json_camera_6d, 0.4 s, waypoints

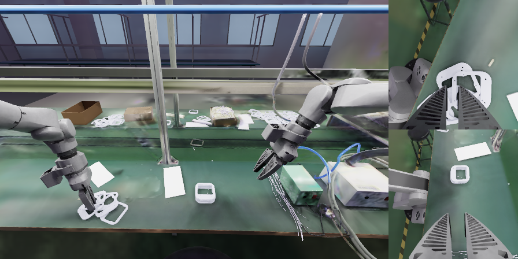R 259 174 627, -41 79 45, -1 -50 87, 33. L -424 313 651, 12 92 37, -42 -29 86, 24. Base. Camera 627, 0 -86 -50
{"right": {"position": [0.259, 0.174, 0.627], "rotation": [-0.912, -0.351, -0.211, -0.007, -0.501, 0.865], "gripper": 0.033}, "left": {"position": [-0.424, 0.313, 0.651], "rotation": [-0.898, 0.258, -0.357, -0.425, -0.292, 0.857], "gripper": 0.024}, "base": [0.000, 0.000, 0.000]}

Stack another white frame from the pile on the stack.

{"right": {"position": [0.259, 0.174, 0.627], "rotation": [-0.913, -0.350, -0.210, -0.008, -0.500, 0.866], "gripper": 0.033}, "left": {"position": [-0.423, 0.314, 0.652], "rotation": [-0.898, 0.258, -0.356, -0.424, -0.291, 0.858], "gripper": 0.000}, "base": [0.000, 0.000, 0.000]}
